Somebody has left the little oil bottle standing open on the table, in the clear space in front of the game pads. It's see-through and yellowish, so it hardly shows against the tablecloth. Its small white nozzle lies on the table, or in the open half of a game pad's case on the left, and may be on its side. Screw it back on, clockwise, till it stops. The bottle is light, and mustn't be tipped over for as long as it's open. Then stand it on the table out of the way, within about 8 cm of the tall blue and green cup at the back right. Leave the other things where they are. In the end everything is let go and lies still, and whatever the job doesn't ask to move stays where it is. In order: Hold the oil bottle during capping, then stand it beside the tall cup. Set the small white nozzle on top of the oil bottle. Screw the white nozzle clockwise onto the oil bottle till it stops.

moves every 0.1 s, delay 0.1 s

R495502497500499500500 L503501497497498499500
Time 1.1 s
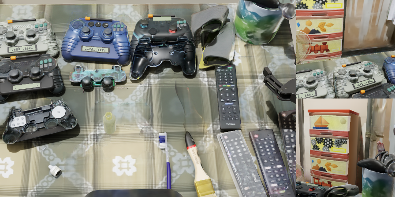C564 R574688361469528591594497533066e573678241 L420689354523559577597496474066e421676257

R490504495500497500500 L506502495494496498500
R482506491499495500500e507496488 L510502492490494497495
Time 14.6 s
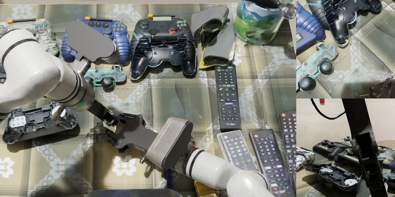C564 R484715339421536551554500584027e584674258 L484703338519597513577494436031e433649300

L502499500491493513500
L502499500491493513500
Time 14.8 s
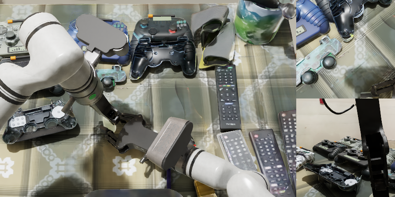C564 R484715339421536551554500584027e584674258 L484704338509599506581496441031e439644304

L502499500491493512500
L502499500495496507500
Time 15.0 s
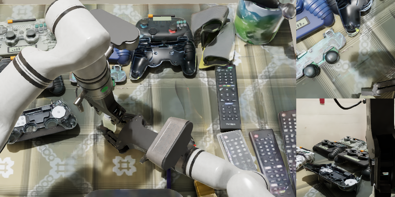C564 R484715339421536551554500584027e584674258 L484704338502600501584498445031e444641305

L503498500
hold
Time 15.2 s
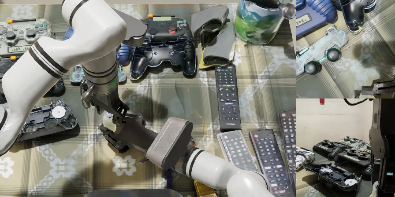C564 R484715339421536551554500584027e584674258 L485703338501600500584499446031e446639306

hold
hold
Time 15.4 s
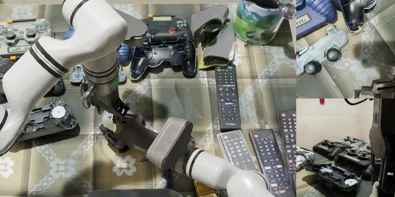C564 R484715339421536551554500584027e584674258 L485703338501600500584499446031e447639306

L499500500500500501487
L499501500500500501487
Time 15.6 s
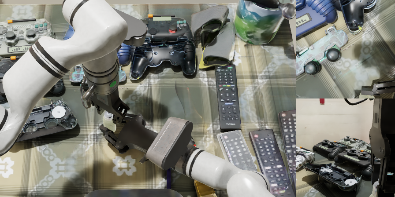C564 R484715339421536551554500584027e584674258 L485703338500600500584500446027e447639306

L499502500500500500473
L500502500500500500480
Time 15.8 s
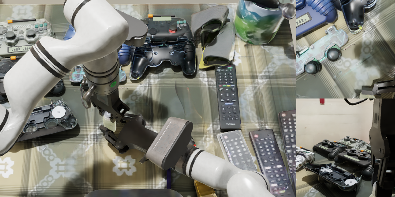C564 R484715339421536551554500584027e584674258 L485703338500600500584500446018e447639306

L500502500500500500483
L500502500500500500483
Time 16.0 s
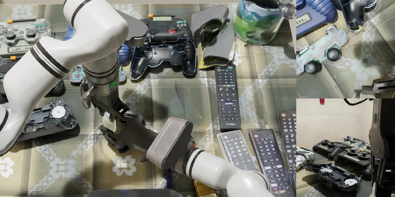C564 R484715339421536551554500584027e584674258 L485704338500600500582500442018e447639306

L500501500500500500483
L500502500500512500490
L500502500500524500490
L499501500500526500490
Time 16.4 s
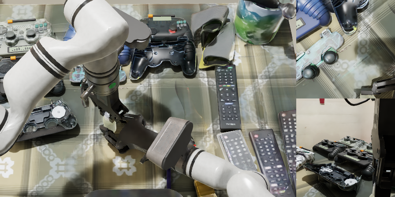C564 R484715339421536551554500584027e584674258 L485704338500600500572500431018e446638306

L499501500500526500490
L499500500500527500490
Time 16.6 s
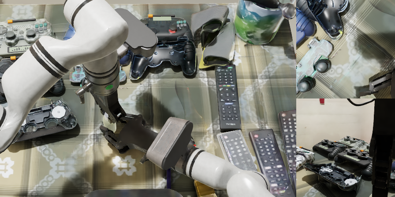C564 R484715339421536551554500584027e584674258 L485704338500600500557500418018e446637307

L499500500500527500490
L499501500500526500490
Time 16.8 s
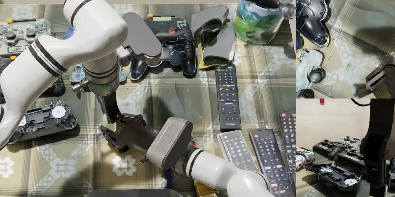C564 R484715339421536551554500584027e584674258 L485704338500600500533500406018e445636307

L499501500500526500490
L499501500500526500490e496492503
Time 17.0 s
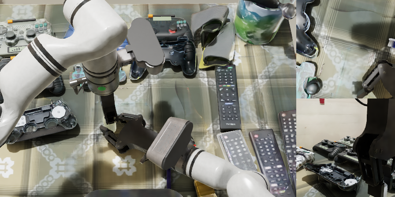C564 R484715339421536551554500584027e584674258 L485704338500600500518500402018e444636307

L499501501500526500490e497492503
L499500501500526500490
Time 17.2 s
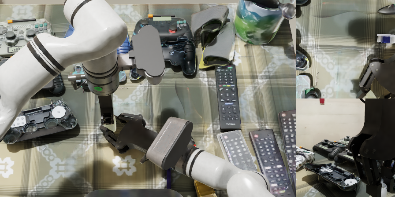C564 R484715339421536551554500584027e584674258 L485704338501600500497500400018e444634308

L500501501500526501490
L500501501500527500490
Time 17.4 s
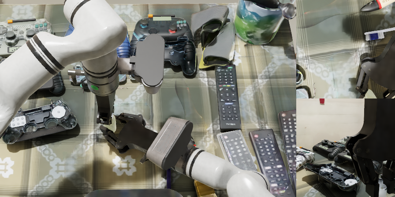C564 R484715339421536551554500584027e584674258 L485704338500600500477500403018e443634308

L500501501500527500490
L499502501500526500490
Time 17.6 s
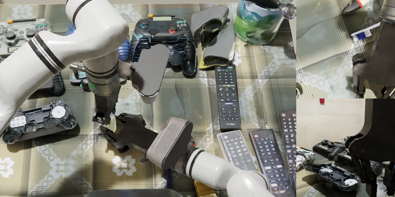C564 R484715339421536551554500584027e584674258 L485704338500600500457500410018e444633308

L500503501500526500490
L499503501500526500490
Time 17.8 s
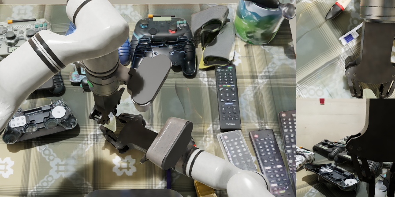C564 R484715339422536551554500584027e584674258 L485704338500600500439500421018e443632308

L499502501501526500490
L499501501501526500490
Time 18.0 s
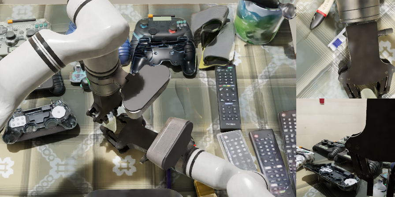C564 R484715339422536551554500584027e584674258 L485704338500600500424500435018e443632308

L499499501500527500490
L499499501500527500490
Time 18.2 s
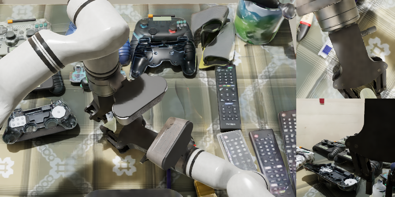C564 R484715339422536551554500584027e584674258 L485704338500600500412500453018e443631309

L500500501500526500490
L500500501500526500490
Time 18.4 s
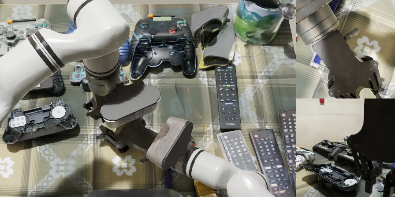C564 R484715339422536551554500584027e584674258 L484704338500600500403500477018e443630309

L500501501500527500490
L500502501501527500490
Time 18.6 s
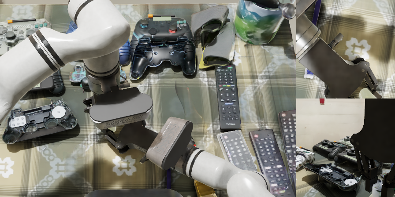C564 R484715339422536551554500584027e584674258 L484704338500600500400500492018e443630309

L500503501501526500490
L500500500500500500490
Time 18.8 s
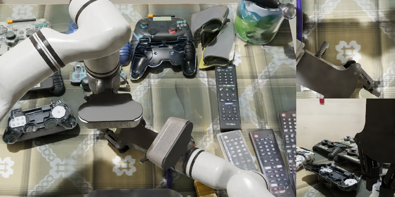C564 R484715339422536551554500584027e584674258 L484704338500600500401500512018e443629309

L500500500500500500490
L500501500500508500490
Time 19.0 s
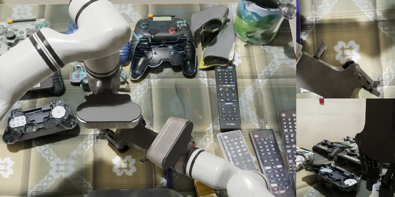C564 R484715339422536551554500584027e584674258 L484704338500600500401500510018e443629309

hold
hold
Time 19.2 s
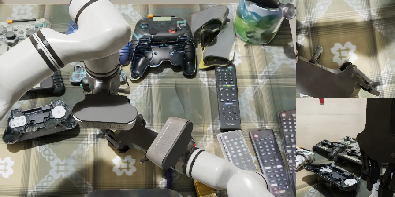C564 R484715339422536551554500584027e584674258 L484704338500600500401500512018e443629309

L500500500500507500490
L500500500500514500490
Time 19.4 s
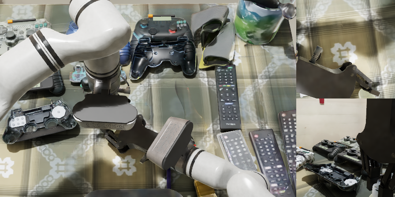C564 R484715339422536551554500584027e584674258 L484704338500600500401500516018e443629309

L500499500500514500490
L500497500500511500490
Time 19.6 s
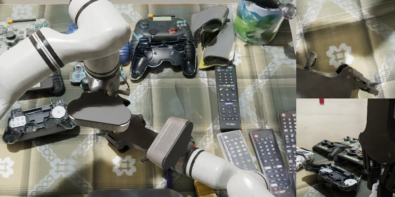C564 R484715339422536551554500584027e584674258 L484704338500600500404500526018e442629309

L501498500500506500490
hold
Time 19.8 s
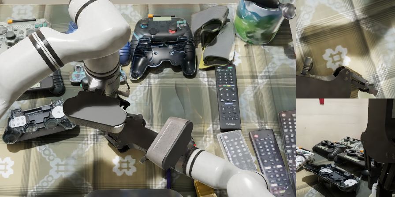C564 R484714339421535551554500584027e584674258 L484704338500600500405500531018e442629309

hold
hold
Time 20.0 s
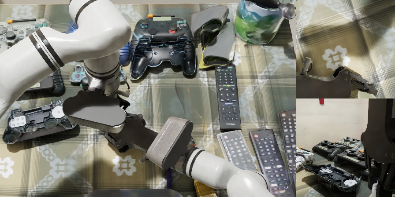C564 R484714339421535551554500584026e584674258 L484704338500600500405500531018e443628309

hold
L501499499500500500514
L501499499500500500513
L501499500500500500510
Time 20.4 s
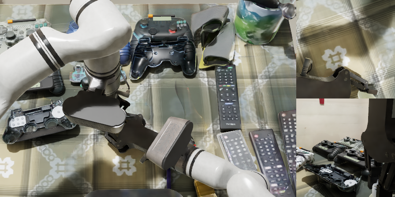C564 R484715339421536551554500584026e584674258 L485704338500600500405500532028e443628309

hold
hold
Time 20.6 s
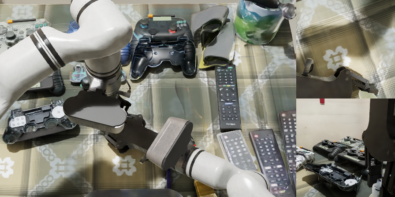C564 R484715339421536551554500584026e584674258 L485704338500600500405500532029e443628309

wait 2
L499490500500500500507
L499479500500500500507
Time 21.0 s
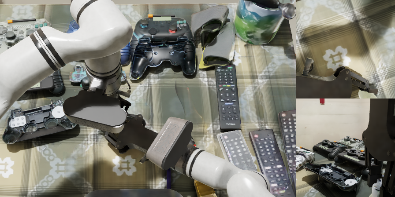C564 R484715339421536551554500584026e584674258 L484702338500600500405500531031e443627309

R504492502 L490467499500500500513
R508485504500501500490 L481461498500500500510
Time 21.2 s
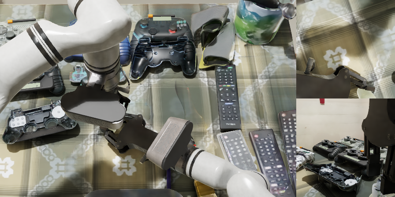C564 R484714338421536550554501584026e585674258 L483696337500600500405500532038e441624310

R516475510501504499490 L464471498501499500506
R522470511501505499490 L453483497
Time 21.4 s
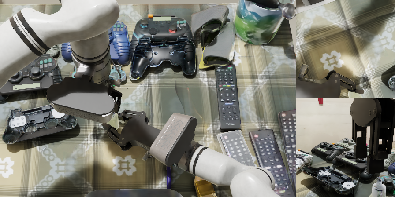C564 R487709340423537552556502583026e586674256 L478689337501600501405500532044e436622309

R536477516502509499490 L445489496
R547489518501512500490 L447488496
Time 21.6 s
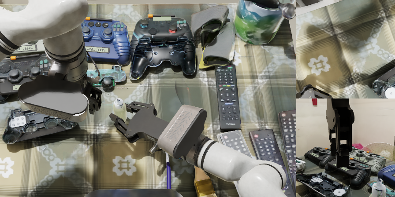C564 R493704344426536557561500579026e587673253 L467687336500600501405500532044e427621308

R552495519500513500490 L460491496
R552494520500514500490 L472495497e476488491
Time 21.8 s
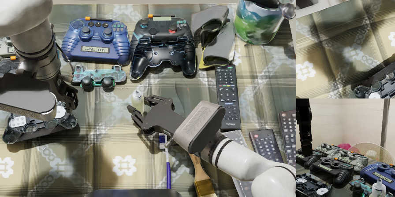C564 R504703348432536563568501573026e588672249 L458684335500600501405500531044e420620306

R552495520501514500490 L487498498e486487495
R552496519501513500490 L495498500
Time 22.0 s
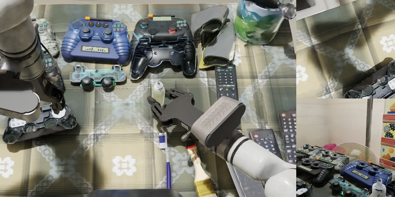C564 R517702353440536572577500564026e590671245 L454684335500600501405500531044e417618304

R552496520501514500490
R552497521500514500490e495502490
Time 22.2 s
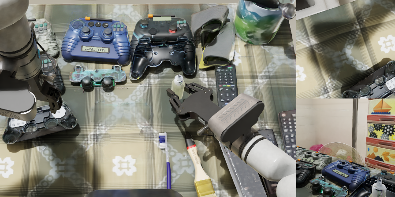C564 R526702356446536576581500558026e590671244 L454684335500600501405500531044e416617304

R551498522500514500490
R549499522500514501490
